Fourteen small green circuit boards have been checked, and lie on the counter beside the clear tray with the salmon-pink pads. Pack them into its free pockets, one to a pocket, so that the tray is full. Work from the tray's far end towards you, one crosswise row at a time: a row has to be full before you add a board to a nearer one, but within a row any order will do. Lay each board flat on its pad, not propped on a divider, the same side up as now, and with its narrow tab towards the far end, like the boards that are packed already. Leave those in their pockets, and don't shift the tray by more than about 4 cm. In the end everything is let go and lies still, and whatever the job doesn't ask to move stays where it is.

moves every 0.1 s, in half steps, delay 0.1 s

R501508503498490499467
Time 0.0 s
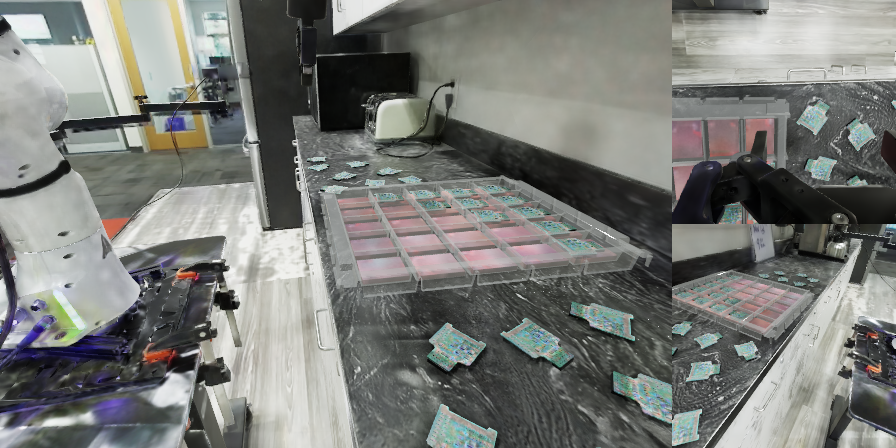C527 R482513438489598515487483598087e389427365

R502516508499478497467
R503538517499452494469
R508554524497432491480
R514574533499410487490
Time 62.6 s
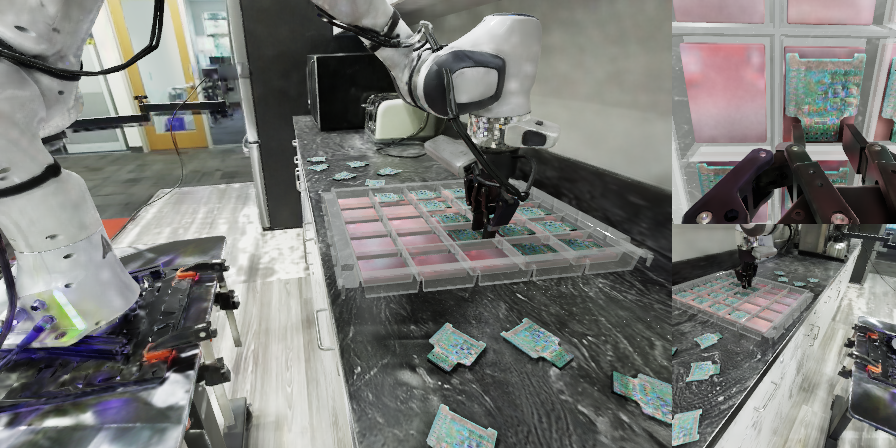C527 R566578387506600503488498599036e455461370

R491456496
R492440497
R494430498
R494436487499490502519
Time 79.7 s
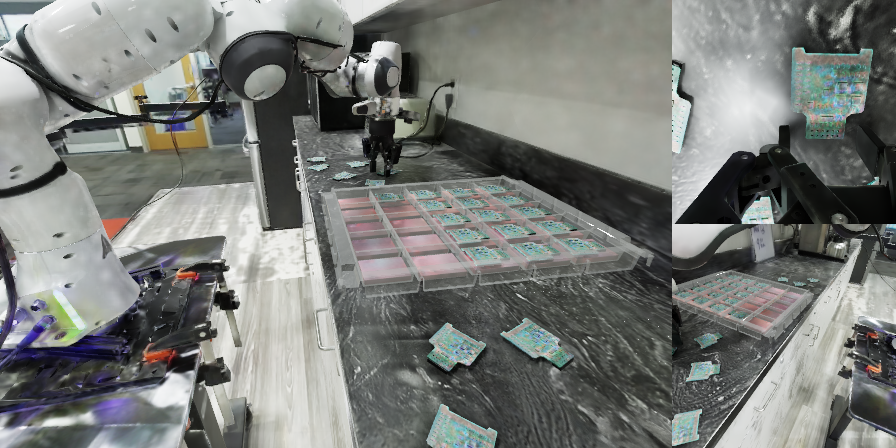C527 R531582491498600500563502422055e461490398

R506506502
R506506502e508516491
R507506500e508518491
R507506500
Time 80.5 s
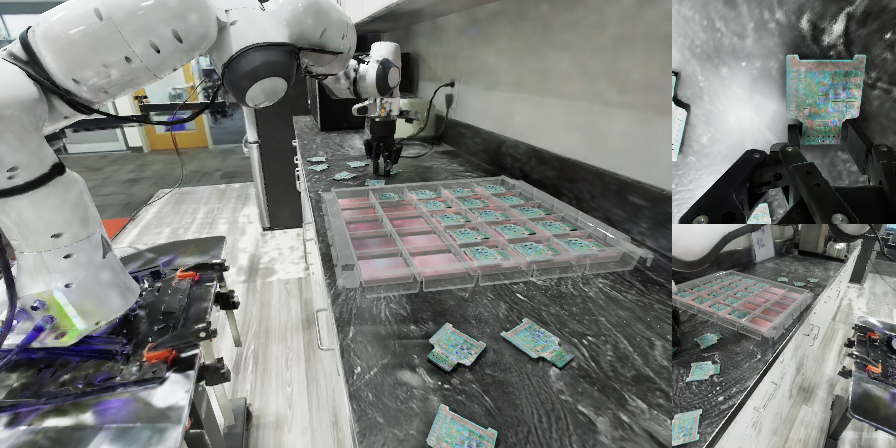C527 R532582491500600501562500421032e462492396

R497504501499500502467
R498504499499500502471e506514494
R498478499499500502471e505504492
R498450499499500502471
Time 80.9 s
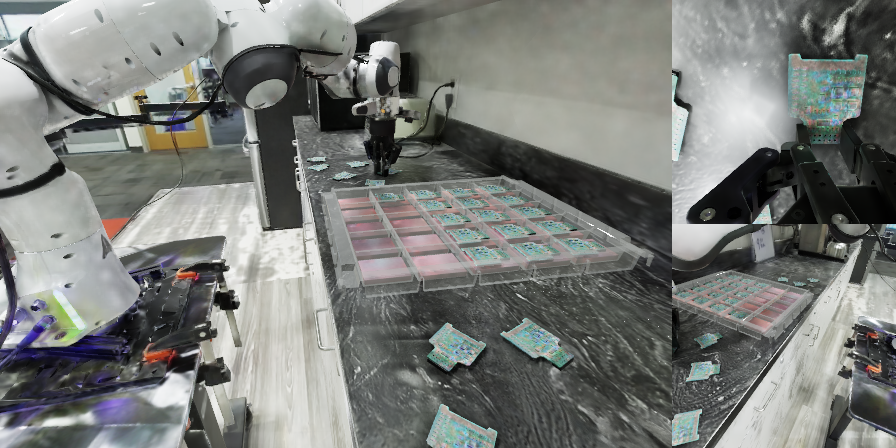C527 R532581491500600500562500422029e462493396

R503428492502510501490
R507412486501520498490
R510420466499544497490
R510430449497564498490
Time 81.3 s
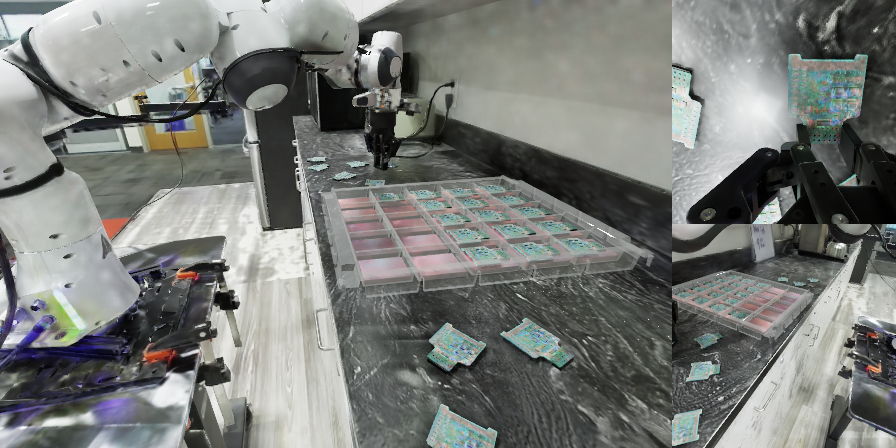C527 R532575491498600502556502417029e463492394

R505450431497586498490
R499466418496600499490
R499478411496608499490
R500482409497612498490
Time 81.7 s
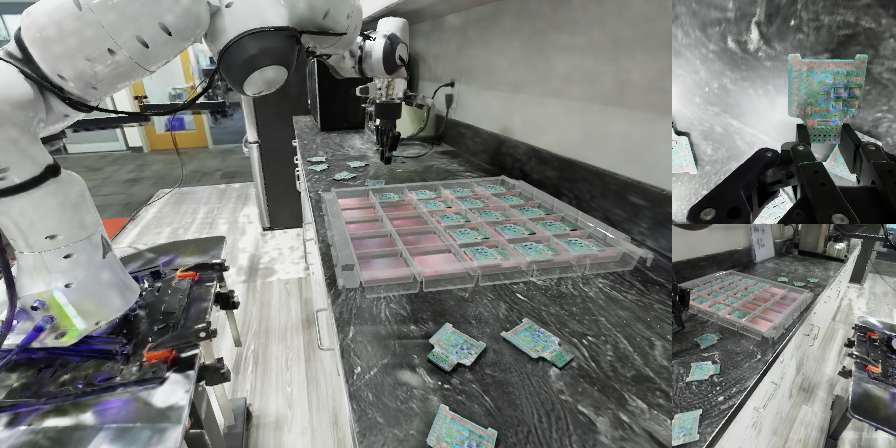C527 R534569483498600501515501401029e464486387

R504484407498614496490
R504484407498616496490
R503484404496616495490
R503482404496616495490e464406453
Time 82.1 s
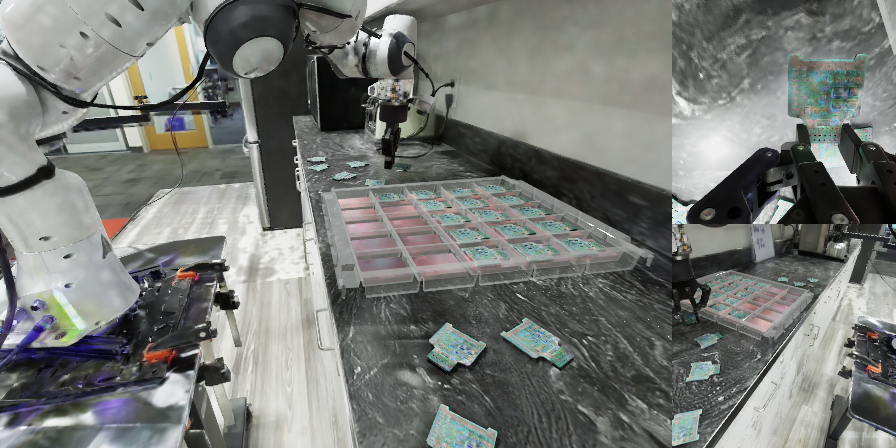C527 R535570470497600502451500413029e464479377

R503482404496618495490e460406459
R505478405494618494490
R506476403494618494490
R506474403494618494490
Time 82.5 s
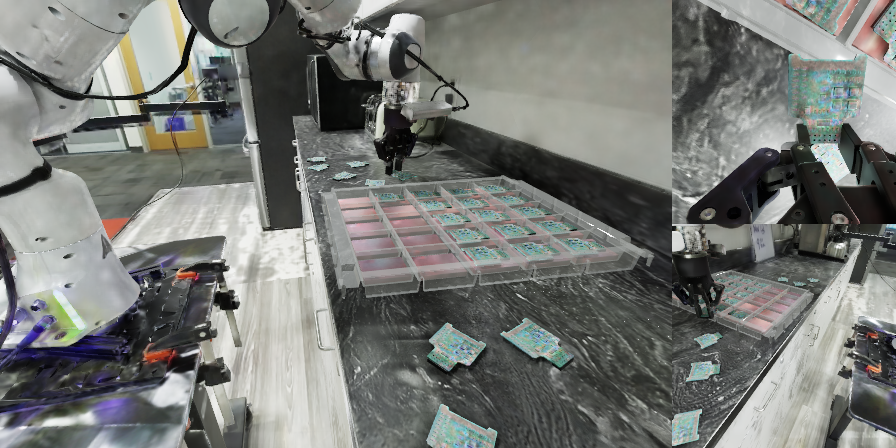C527 R536570458496600502410498457029e461471371

R507476402496618492490
R509476403496618492490
R509476403497618493490
R508474405497618493490
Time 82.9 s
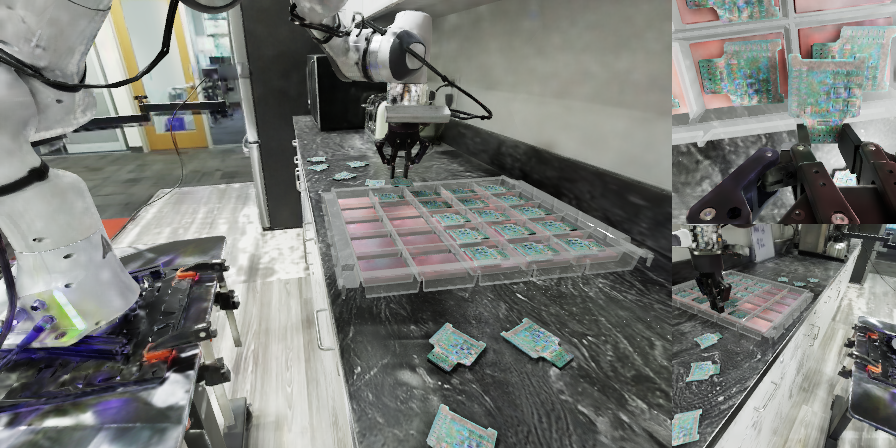C527 R537571446497600501401497516029e458464367

R508474405497618493490e443424496
R508472405497620493490e441426502
R508472405496620492490
R508472407496620492490
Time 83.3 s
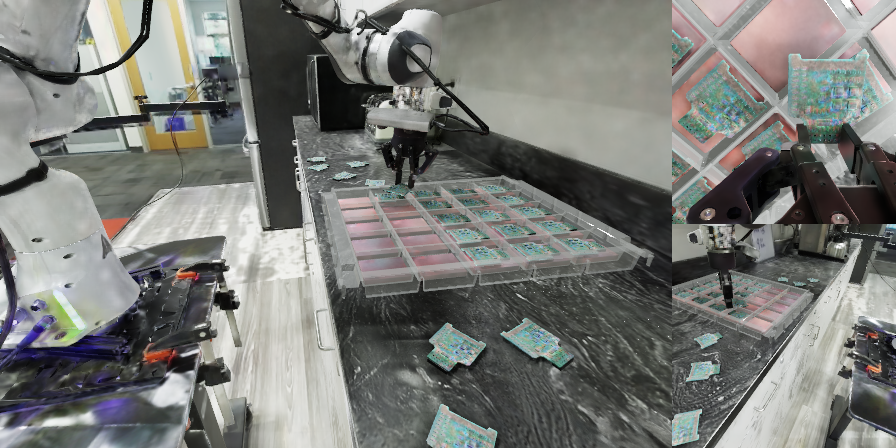C527 R539571434497600502428496570029e454459365

R509478417496610492490
R508484426496600492490
R507492442496578492490
R505498456498560492490
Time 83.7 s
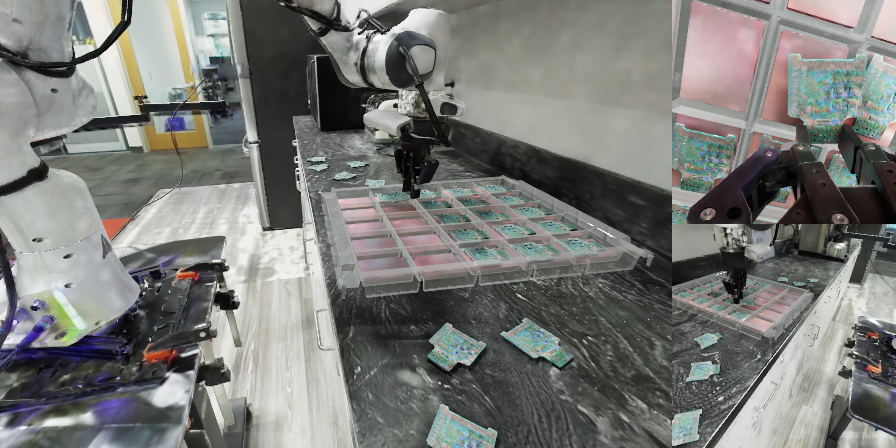C527 R540573424497600500468499595029e451455364

R505492474498538492490
R504482483500522493490
R504474491500512493490
R507470493500506493490
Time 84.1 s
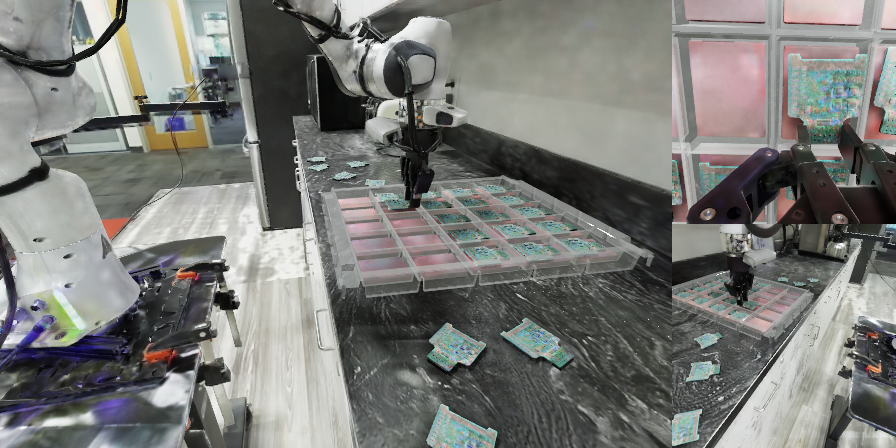C527 R539576420498600500487500599029e451455364

R507468493500504493490
R505470492500504493490
R503472492499502494490
R500480493
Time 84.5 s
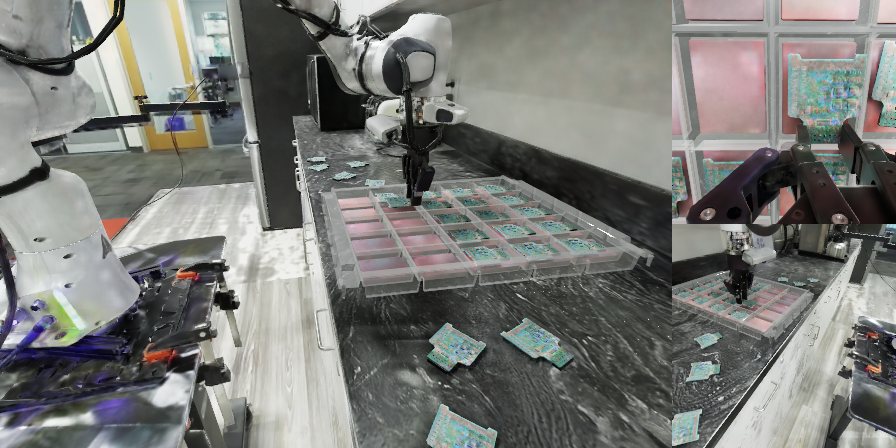C527 R540573420500600500489500599029e449453365

R499490497
hold
R500506500
R502508501
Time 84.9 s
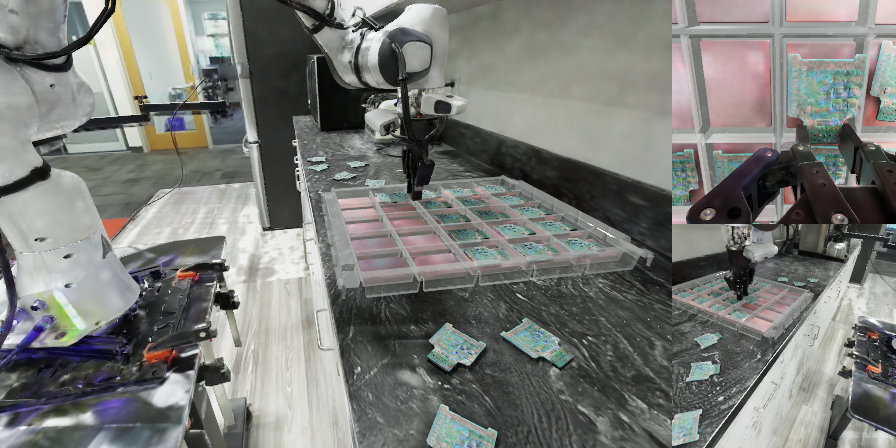C527 R540571419501600499489501599029e447451366

R503506502
R505504503
R504504505
R504504505
R504504505
R504504505
R505502503
R505502503
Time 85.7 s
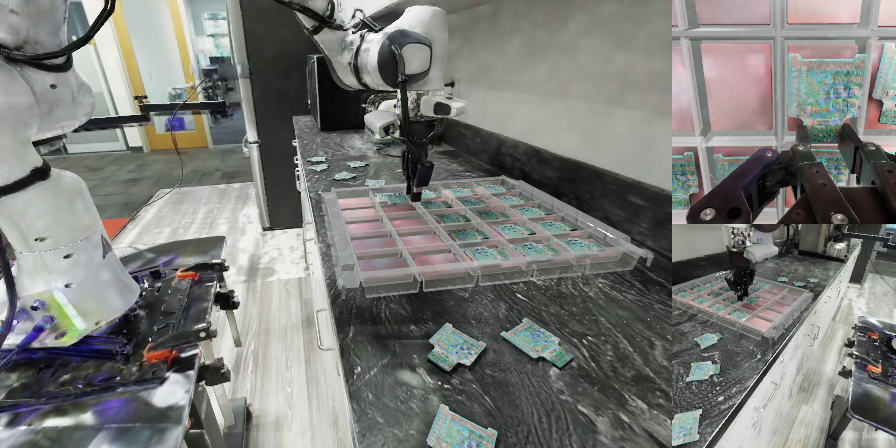C527 R540572419501600499489501599029e448452366

R505500503
R503500502
hold
hold
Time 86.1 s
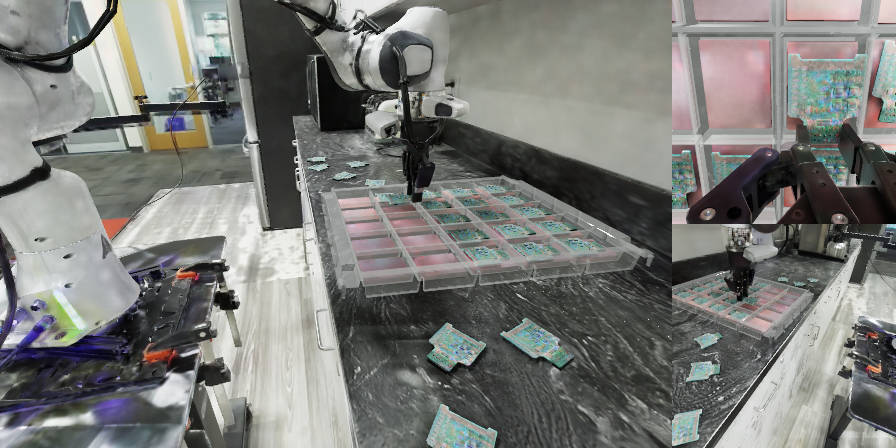C527 R540572419501600500489500599029e448452366

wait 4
R496516499
R493534500498500503490
R493540500
R496542499
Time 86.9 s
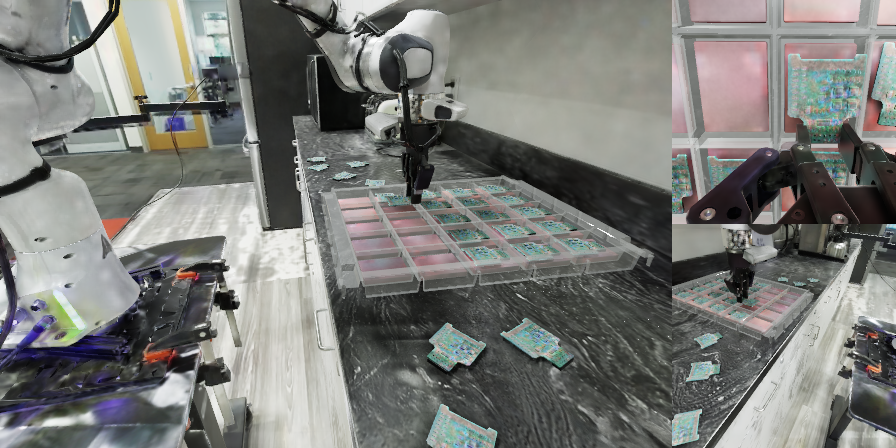C527 R540574420499600500489500599029e449453366

R501528498
R507514497
R508506496
R509502494496500495490
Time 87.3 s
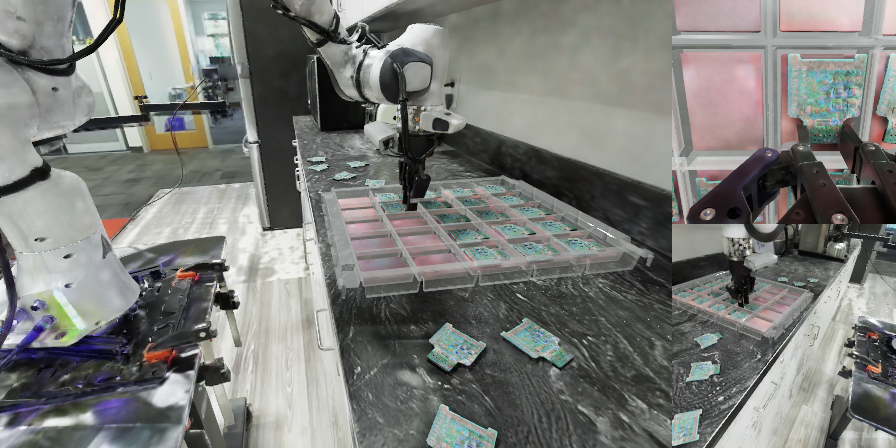C527 R538578420497600501488499599029e451455365

R509500494496500495490
R509502494496500495490
R506502494
R504502498
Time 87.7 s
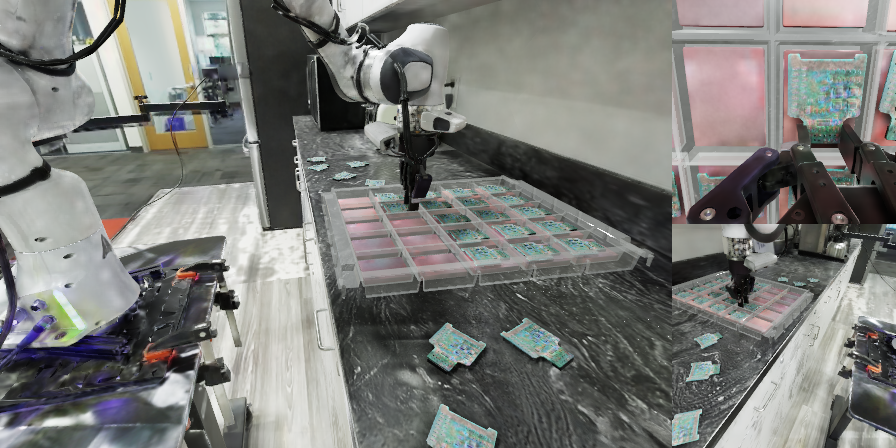C527 R539578420498600500488500599029e451455365

R500500500498502499514
R500498500498502499507
R500498500500502500507
R498496499
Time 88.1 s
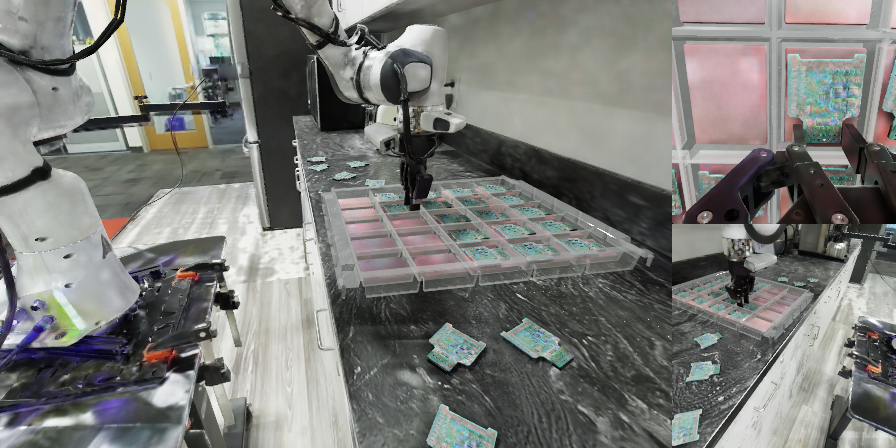C527 R539579420499600499488501599035e451455366

R497476498
R494454498
R494438498
R491428499
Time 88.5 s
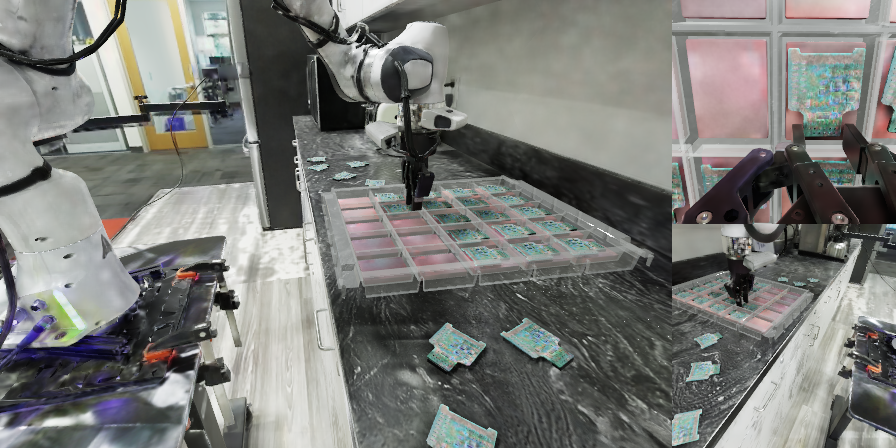C527 R540577420500600499488501599036e450454366

R485436505501490503519
R477450509499480504519
R463470524501452506517
R455484532501430506507
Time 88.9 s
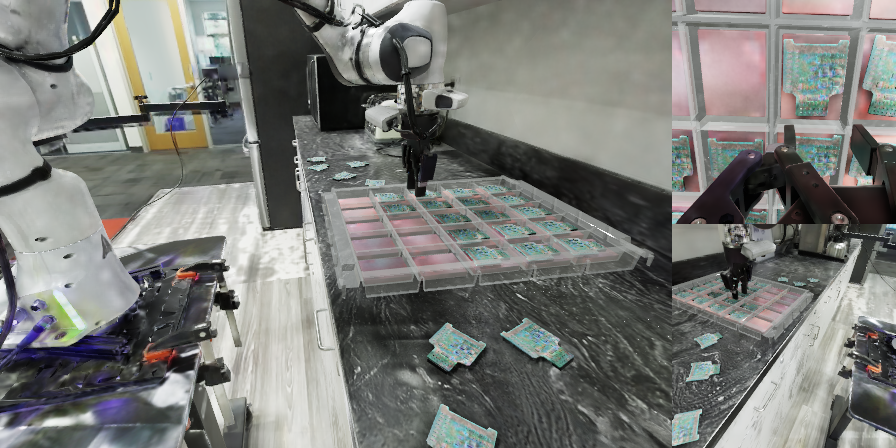C527 R541568422503600499481502598055e447451366

R445492543501406506500
R440494547501390503500
R440494551501380503500
R440496554502376501500
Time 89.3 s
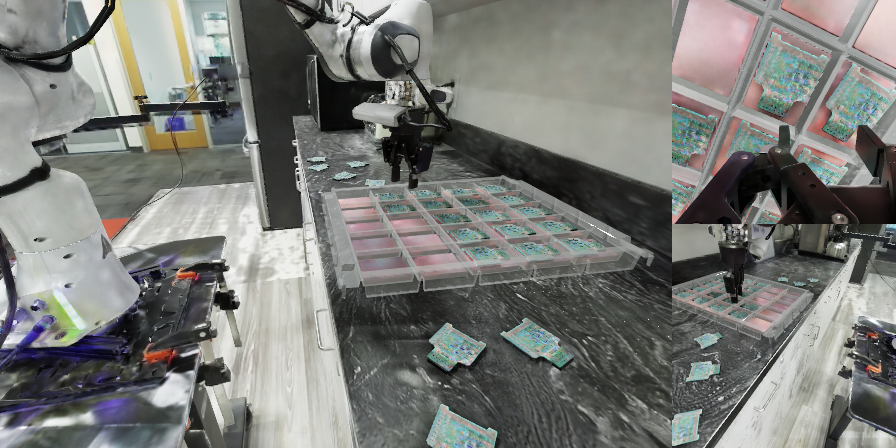C527 R535568430502600500443501582055e447451367

R442496555502374501500e493492493
R444498556502374501500e497496493
R445500557503374502500
R447500559503374502500
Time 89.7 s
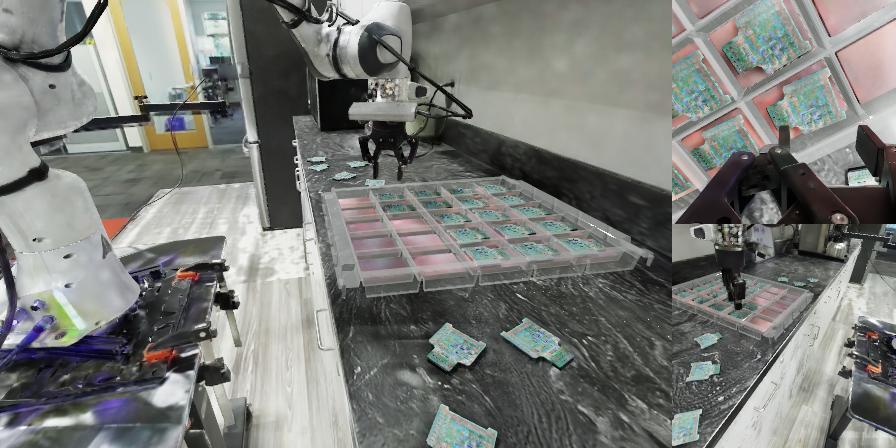C527 R527567442502600502403502525055e446450367

R449502560505372503500
R450502558504372505500
R452500559506374506500
R452500562504374508500
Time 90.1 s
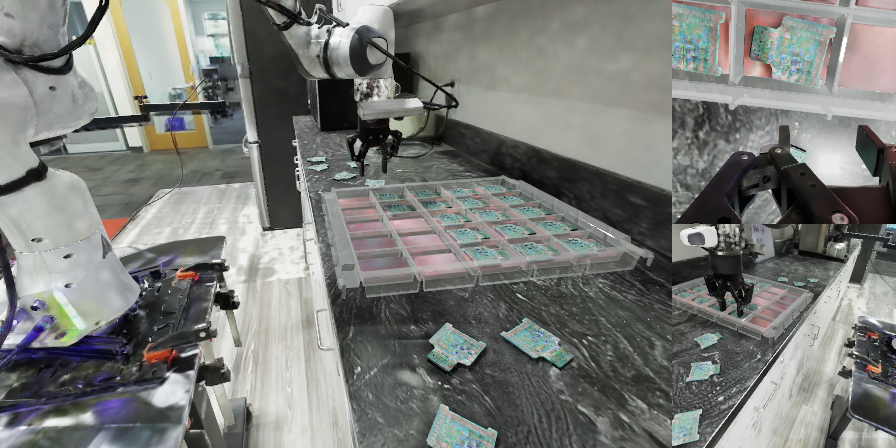C527 R520567451501600503404502471055e448452367

R457496565504374508500
R460494567504374508500e532536506
R461494570506374509500e532540514
R461496570503374509500
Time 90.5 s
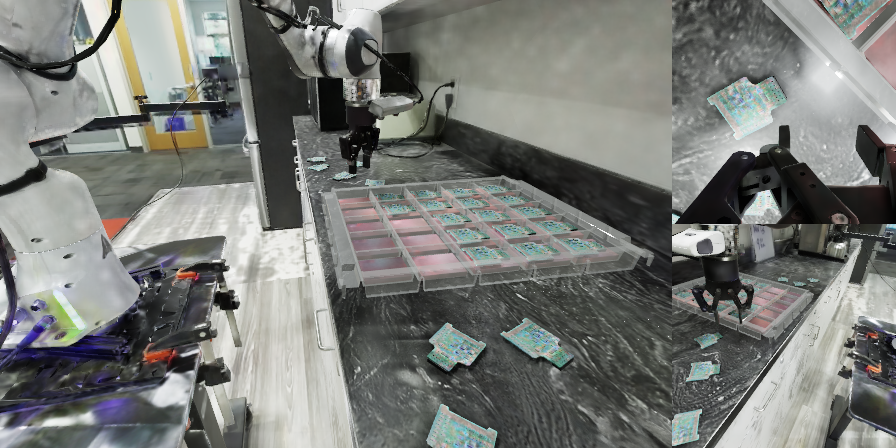C527 R512568460497600503440500420055e451455368

R460496572503374509500
R461494575502374508500
R461498575501374510500
R461500575501374510500
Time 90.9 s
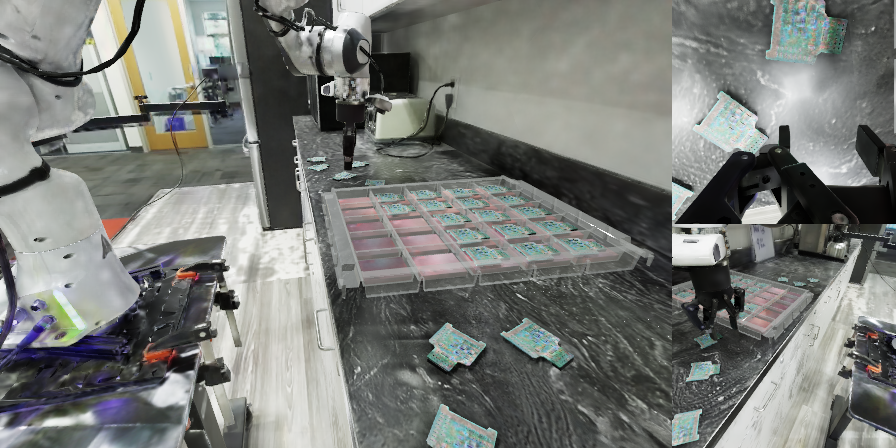C527 R505568470495600499499499400055e454460372

R465510568501384510500
R468518563502392511500
R478528548501416510500
R487534534501434510500
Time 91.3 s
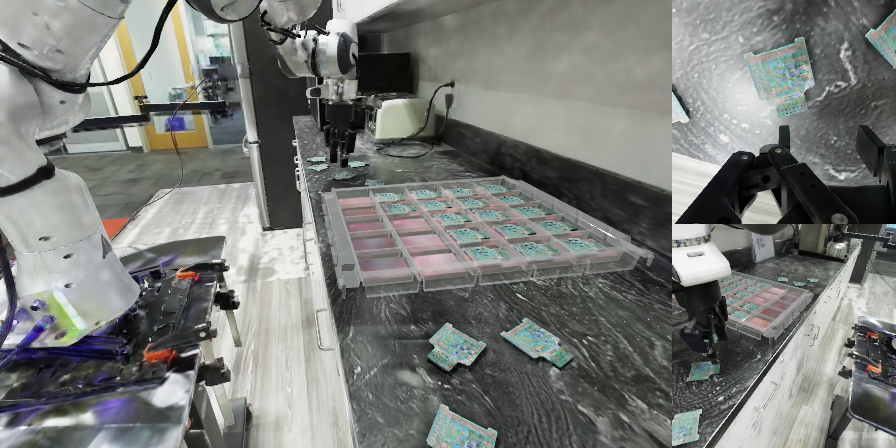C527 R498571481495600493558497418055e457467380

R497522519501460510500
R502510508502476508500
R506498502503486507500
R508492498501490506500
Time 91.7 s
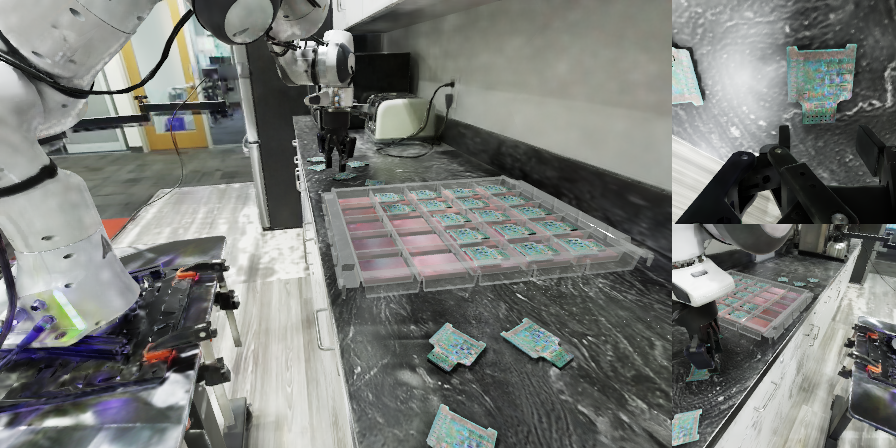C527 R497575484494600492569498427055e459471382

R506490499501492506500
R504490498501494506500
R500492500501496506500
R496496499
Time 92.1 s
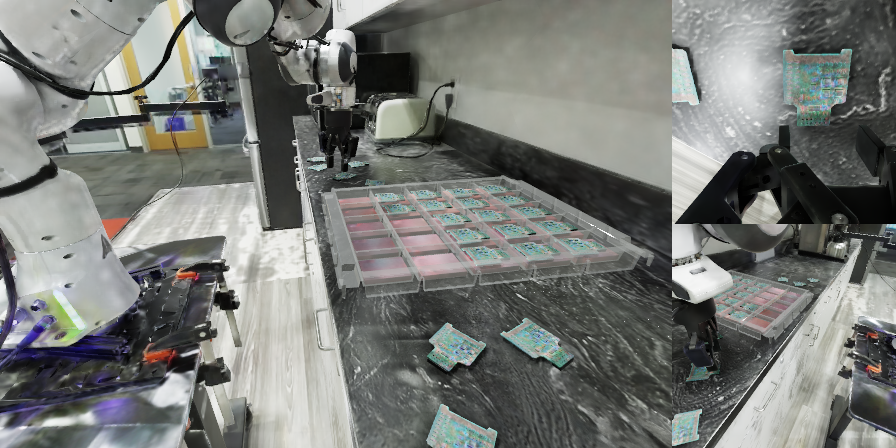C527 R498574484494600492571499430055e459472383

R494498501
R494500498
R496500499
R497498498
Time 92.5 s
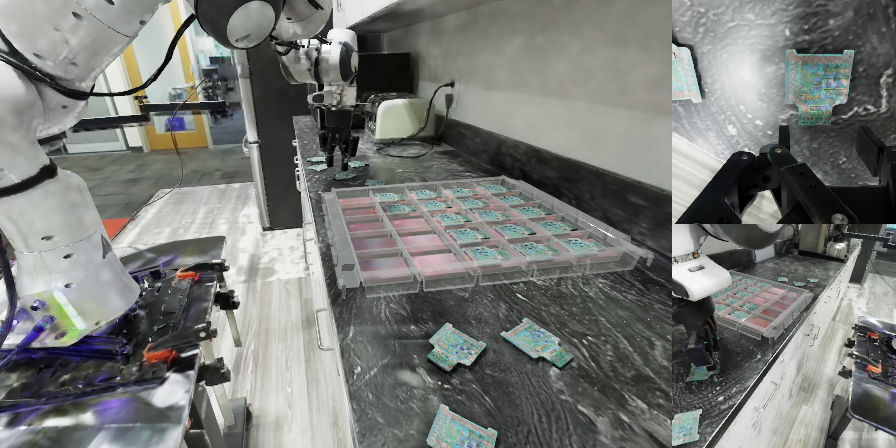C527 R498574484493599493571500430055e460472382

hold
hold
hold
hold
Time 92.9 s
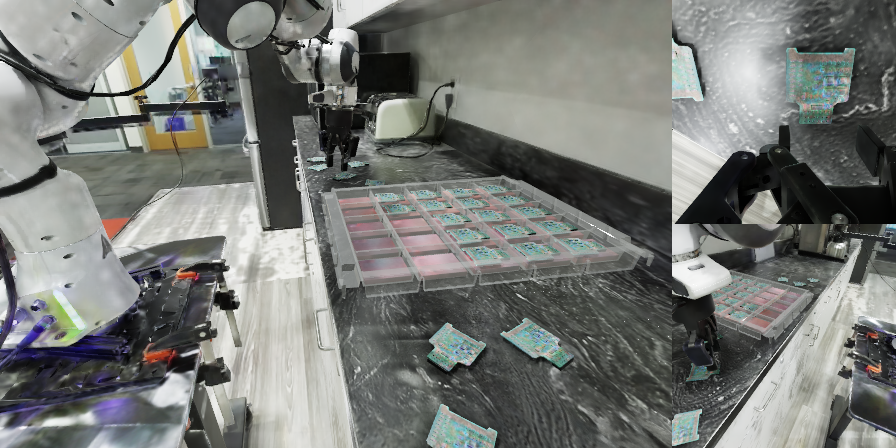C527 R498574484492599493571501430055e460473382

hold
R500522500
R502544501
R502554501
R505558503
R507544507
R511528509503498492500e509522501
